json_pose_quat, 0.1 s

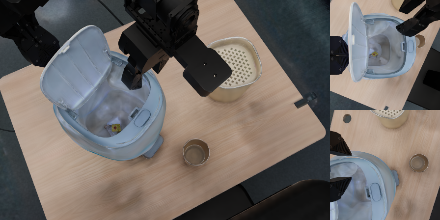R 404 -53 294, 14 6 -99, -27 96 2, 42. L 486 96 342, -21 -12 -97, -45 89 -1, 0. Camera 157 30 835, 29 -15 -95, -45 -89 0
{"right": {"position": [0.404, -0.053, 0.294], "rotation": [0.072, -0.138, 0.988, 0.018], "gripper": 0.042}, "left": {"position": [0.486, 0.096, 0.342], "rotation": [0.117, 0.230, -0.966, 0.032], "gripper": 0.000}}

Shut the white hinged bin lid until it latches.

{"right": {"position": [0.412, -0.118, 0.292], "rotation": [0.050, -0.051, 0.997, 0.010]}, "left": {"position": [0.456, 0.078, 0.342], "rotation": [0.117, 0.228, -0.966, 0.030]}}
